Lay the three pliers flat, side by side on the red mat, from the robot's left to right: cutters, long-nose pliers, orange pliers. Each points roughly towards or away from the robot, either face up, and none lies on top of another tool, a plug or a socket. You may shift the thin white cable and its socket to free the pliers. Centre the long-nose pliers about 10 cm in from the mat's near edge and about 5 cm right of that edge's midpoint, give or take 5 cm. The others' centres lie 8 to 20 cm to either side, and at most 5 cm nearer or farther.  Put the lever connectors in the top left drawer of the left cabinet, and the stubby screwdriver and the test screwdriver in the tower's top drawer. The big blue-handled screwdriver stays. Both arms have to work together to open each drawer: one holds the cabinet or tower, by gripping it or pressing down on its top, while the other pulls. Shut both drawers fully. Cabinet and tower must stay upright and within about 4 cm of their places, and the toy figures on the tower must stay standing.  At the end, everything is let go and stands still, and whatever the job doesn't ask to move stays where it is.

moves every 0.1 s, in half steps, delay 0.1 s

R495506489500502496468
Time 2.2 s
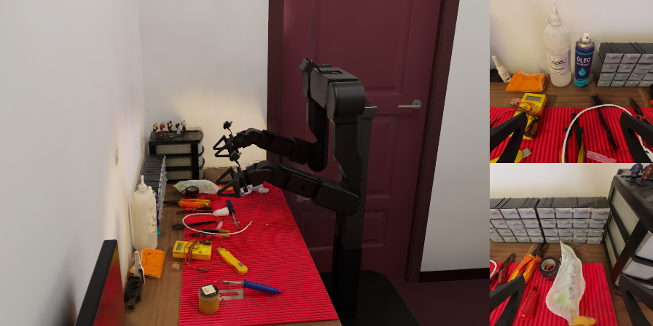C520 R468671748408538487487502599099e581682772 L476668639406534492491499600099e593682639

R490514479501504490468
R472528451498510482481
R457542424496512474500
R446556394495512465500
R440564388498516460500e396490412
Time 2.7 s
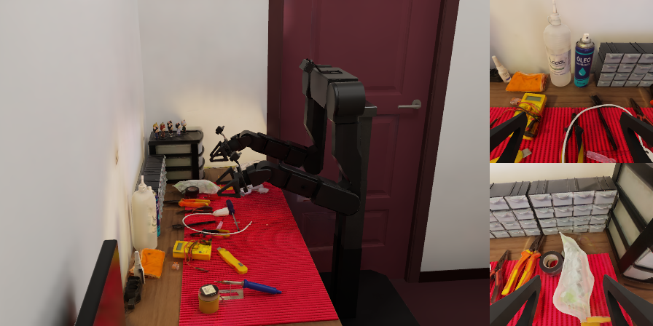C520 R463678740415552497498503600065e573683760 L476668639406534492491499600099e593682639

R439570382496516457500e387478423
R440572386502510460500
R451580399500510462500
R476558435500504476500e440476474 Le500500500
R496530478501500488500e466490521 Le500500500
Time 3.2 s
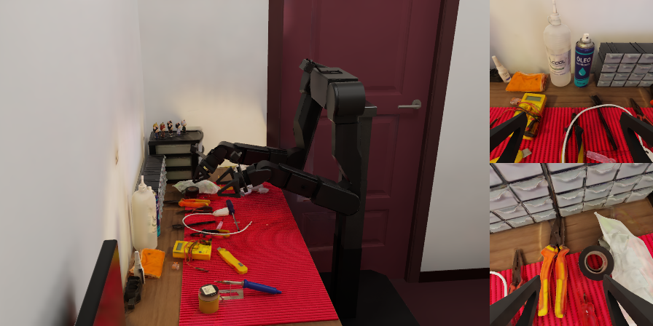C520 R449692715436577506514505599065e549677740 L476668639406534492491499600099e593682639

R483540484507504487500
R476558476504508482500
R478564458502504482500e445472485
R497550472499502490500e465484507
R500540496507496495500
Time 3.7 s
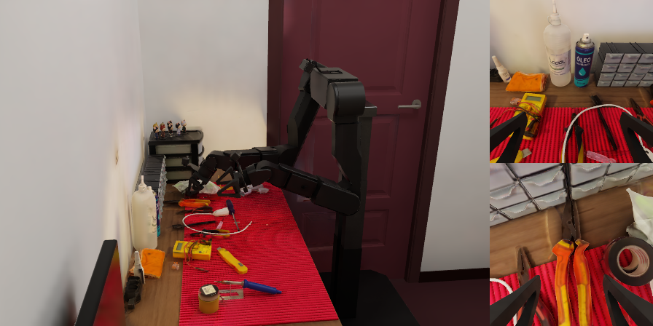C520 R445703707446584508519504598065e539672738 L476668639406534492491499600099e593682639

R499524516
R501514514
R499504510
R497502510
R497502510
R497502510
R497502508
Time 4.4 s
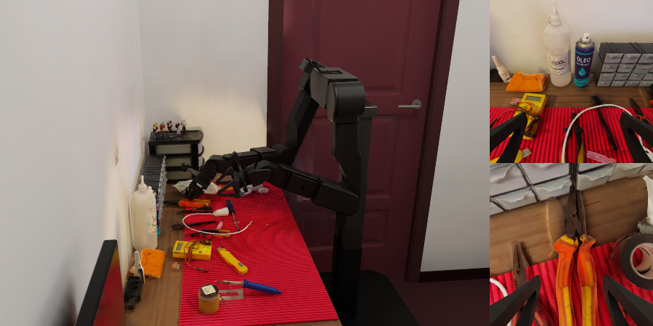C520 R446706707447585509518501598065e537672739 L476668639406534492491499600099e593682639

R497500506
hold
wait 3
R498504502
R496508502
R496520504502498500500
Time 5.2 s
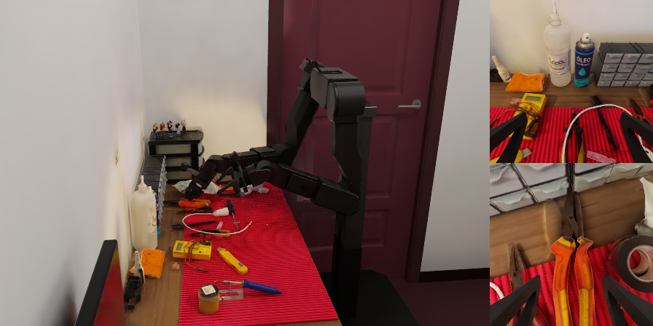C520 R445707708447584509519501598065e536671740 L476668639406534492491499600099e593682639

R493530505e482494524
R495536506e479492528
R491530513508496501500
R500522498
R505518492
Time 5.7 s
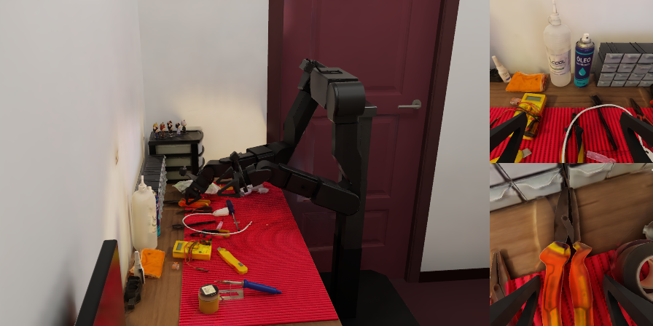C520 R443713710447584509518501598065e533670743 L476668639406534492491499600099e593682639

R505510492
R505506492e495498508
R505502492e495498508
hold
hold
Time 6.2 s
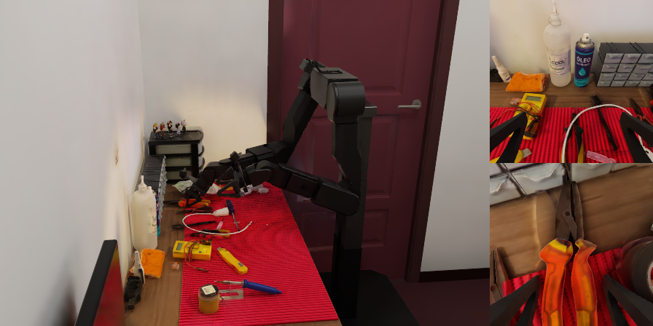C520 R443715709447584509518501598065e532670744 L476668639406534492491499600099e593682639

hold
R502500496
R502500496
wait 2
R500500498500498500460
R500500498500498500460
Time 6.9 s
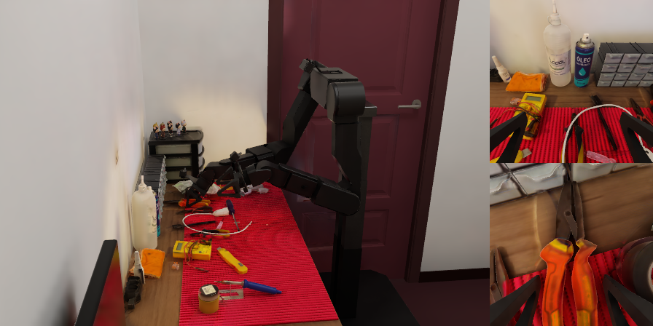C520 R443715708447584508517501599059e532670744 L476668639406534492491499600099e593682639

R500500502500500500460
R500500502500500500460
R500500502500500500460
hold
R502488502
R504474502
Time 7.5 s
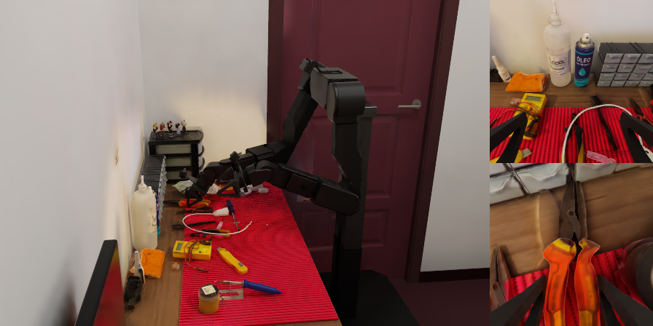C520 R443714708447585508517501599052e532670745 L476668639406534492491499600099e593682639

R514446499
R523418494499496506490
R544410480497492510490e514510542
R564418478495490512490e522514546
R589442472497482512490
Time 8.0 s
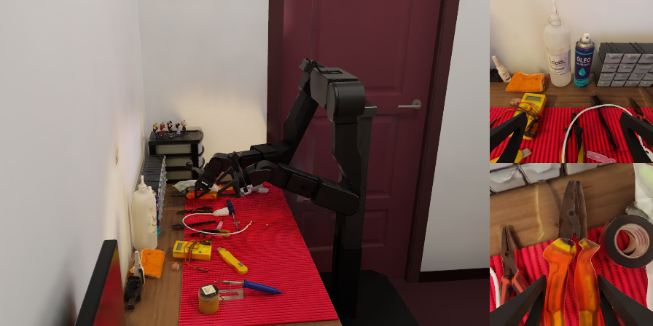C520 R453704709451587509516499599052e536672750 L476668639406534492491499600099e593682639

R609464470495482508490
R630484464494480503490
R630484468495480506490
R628482468495480506490
R630482468495482506490
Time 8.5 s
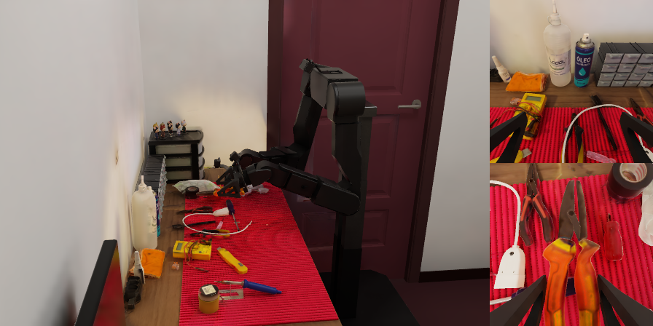C520 R483701704448586502501498600052e553679758 L476668639406534492491499600099e593682639

R625486470494482503490
R621490469494482503490
R605502478496486504490e604510502
R592512479494488501490e600506499
R565526488494496499490
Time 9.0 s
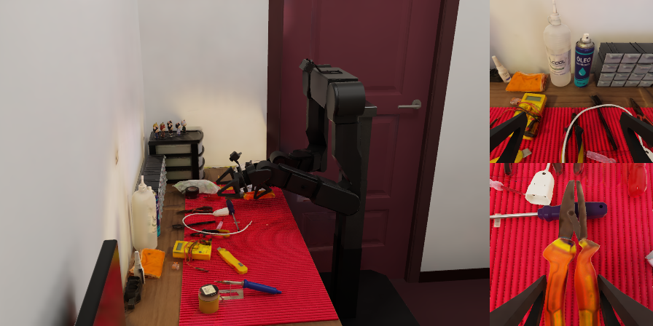C520 R513703699447585494486498599052e574683762 L476668639406534492491499600099e593682639

R539532488
R519538492498498502490
R518548498
R516538501
R510524501
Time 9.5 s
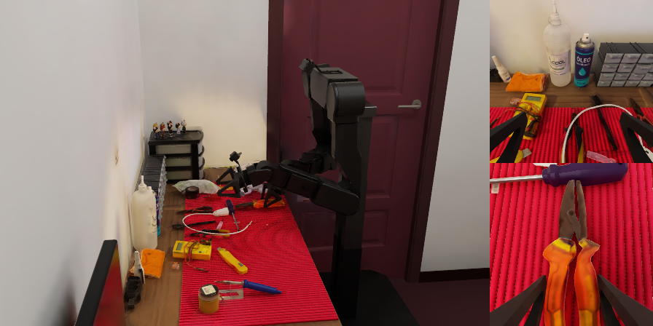C520 R520712697446584491484500599052e584683764 L476668639406534492491499600099e593682639

R502506496
R502502496
hold
hold
R502500496498500498522
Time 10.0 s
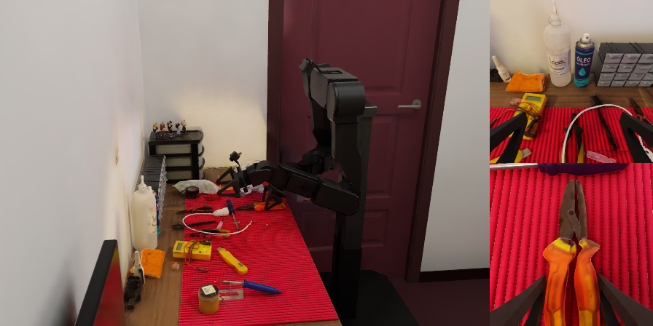C520 R521714698446584492484500599052e585683764 L476668639406534492491499600099e593682639

R502500498498500498522
R500486500500500500520
R500474500
R491442509498506504500 L497506512500500496460
R488418519498508504500 L494512522501500492460
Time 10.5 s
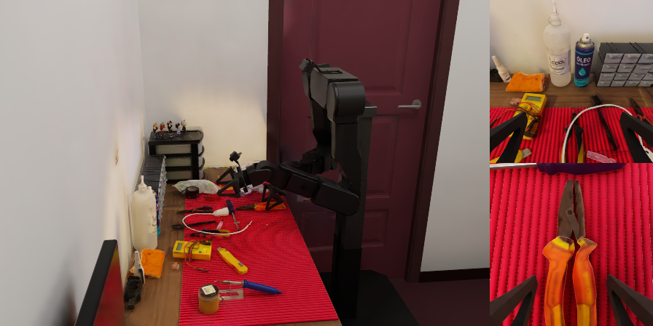C520 R522711699447585493485499599073e585683764 L476668639406534492491499600092e592682640

R476406542495518506460 L487526553501500484460
R464404563495526508460 L476540582504500476474
R453414590497536508474e534498479 L465546613509502471489
R448420602497542510495e543498468 L463552619507500467500
R457430611493550505500 L462556625507500465500e423494551
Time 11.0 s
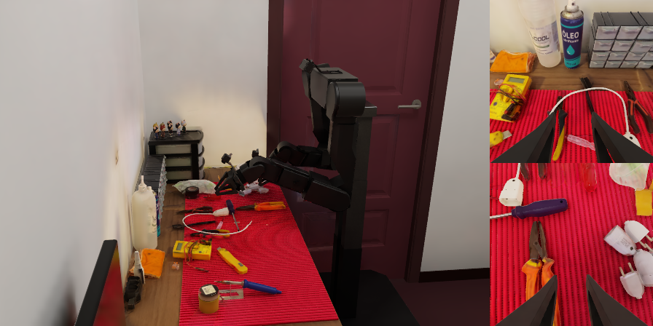C520 R515692714444583505504497600031e587683763 L473678654416553489488501599038e585683650

R455434612497546508500 L464560625507502465500e418490539
R449432618499544512500e516500437 L463558619501506466500
R447430612495544512500e502500414 L467562613504500462500
R449438614495536516500 L471564614505502466500e424478543
R465460575499520514500e470504503 L482540569504504482500e444484497
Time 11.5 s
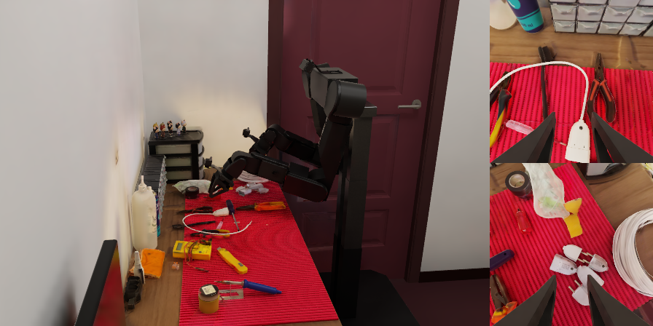C520 R505678741446581523539500592032e592683752 L466692681437577491484499599038e568681663

R485480535503506506500e487502509 L492520517494506495500e471494469
R479480550501508508500 L490536517497498488500
R453474592504502524500 L488550537499500486500
R434470624511492537500 L487554553501504486500e457484506
R437480633518478542500 L497542534503502490500e467490483
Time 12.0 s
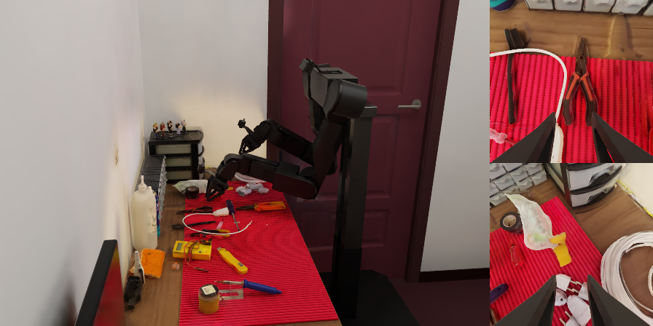C520 R496673756435572524541507591032e588682762 L463702691446584492484499599038e558678664

R438490623518468544500e543446679 L494530503492504497500
R450510626523464538500e558426670 L497516490
R444522627519464538500 L498508496
R440530623519472532500 Le477492470
R437538615518478526500 Le473490463
